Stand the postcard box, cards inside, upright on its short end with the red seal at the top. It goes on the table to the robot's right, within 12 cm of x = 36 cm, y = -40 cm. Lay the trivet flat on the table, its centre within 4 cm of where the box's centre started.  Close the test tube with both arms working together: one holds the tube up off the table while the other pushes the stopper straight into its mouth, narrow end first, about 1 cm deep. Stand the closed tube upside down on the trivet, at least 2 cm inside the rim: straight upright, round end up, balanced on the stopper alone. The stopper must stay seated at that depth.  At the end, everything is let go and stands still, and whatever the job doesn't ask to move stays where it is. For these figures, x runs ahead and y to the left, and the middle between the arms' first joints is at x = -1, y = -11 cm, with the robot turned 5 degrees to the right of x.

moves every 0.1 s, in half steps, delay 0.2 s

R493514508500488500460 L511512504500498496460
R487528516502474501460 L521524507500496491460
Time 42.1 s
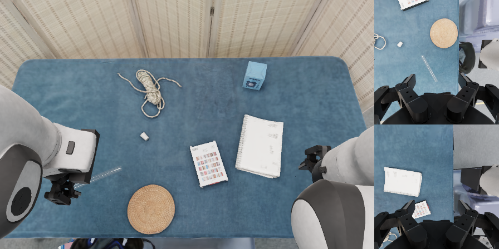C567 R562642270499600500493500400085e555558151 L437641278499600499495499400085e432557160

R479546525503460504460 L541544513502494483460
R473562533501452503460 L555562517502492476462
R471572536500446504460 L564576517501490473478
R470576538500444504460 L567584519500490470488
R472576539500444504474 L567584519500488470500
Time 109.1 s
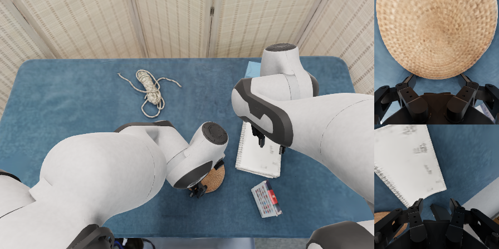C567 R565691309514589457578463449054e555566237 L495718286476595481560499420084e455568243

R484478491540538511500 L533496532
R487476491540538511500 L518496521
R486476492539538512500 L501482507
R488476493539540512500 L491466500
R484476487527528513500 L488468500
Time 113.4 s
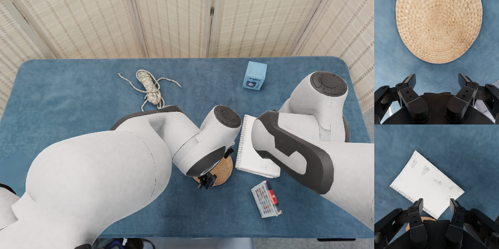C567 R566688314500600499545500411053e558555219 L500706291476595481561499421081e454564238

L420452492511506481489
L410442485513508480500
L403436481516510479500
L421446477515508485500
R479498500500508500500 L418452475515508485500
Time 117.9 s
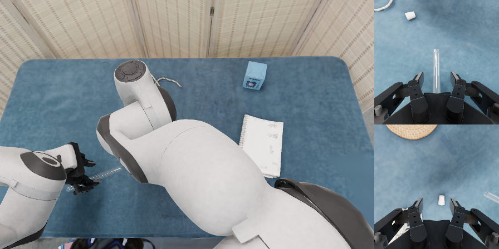C567 R463698328498600499433498426053e522579240 L422702292534593515539500408054e429553219

R475512516500514496500
R478510515501514494500
R482508513501512494500
R483508511501512494500
R484508512500510496500
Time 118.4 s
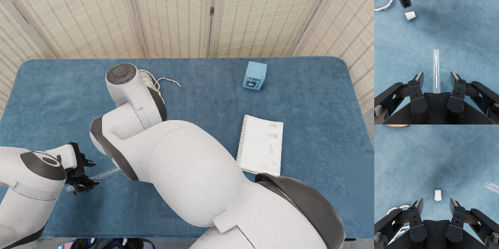C567 R458702330498600499429498430053e518584242 L422702292534593515539500408054e429553219

R485508510502510497500
R489506512502510497500
R492502510503510495500
R495498509503508495500
R498496508503506495500
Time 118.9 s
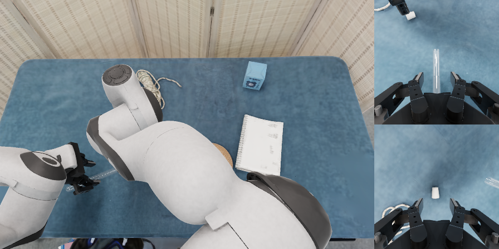C567 R455704330498600499427497431053e516587243 L422702292534593515539500408054e429553219

R500496509503506495500
R502496508501506494500
R501496507500506496500
R500498504
hold
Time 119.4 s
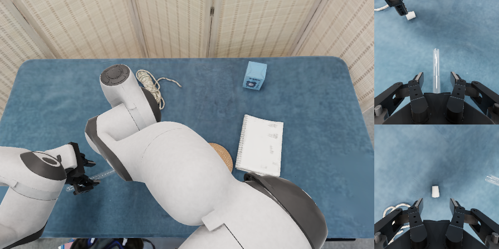C567 R455704331499600499426499433053e515588243 L422702292534593515539500408054e429553220

hold
hold
hold
hold
hold
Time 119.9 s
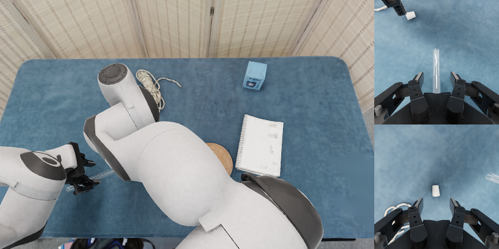C567 R455704331500600499425499434053e515589243 L422702292534593515539500408054e429553220

hold
R501518498500492500500 L500520500
R501534498500488500500 L497536501
R501540498500484500500 L496542500
R499544502502484501500 L495546502
R495538504503484502500 L495542504
R493532508503486502500 L494536506
R493522508503488502500 L497526505
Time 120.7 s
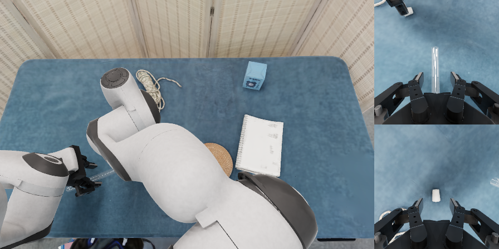C567 R456710330501600498427499431053e514591244 L421708291536592515539499408054e429555226

R492518507503490502500 L497520505
R492518507505490503500 L498518503
R493518508504492505500 L498518503
R493518508504492505500 L498518503
R494518506503492504500 L496518503
